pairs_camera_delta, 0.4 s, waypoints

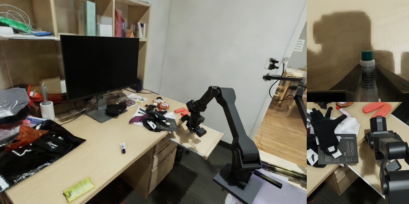R 266 206 1150, 4 73 68, 56 55 -62, 11. Camera 591, 11 -91 -41

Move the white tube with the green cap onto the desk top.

position x=-23 y=-118 z=-73 rotation rx=+0.3 ry=-3.3 rz=-1.6 grip=-11
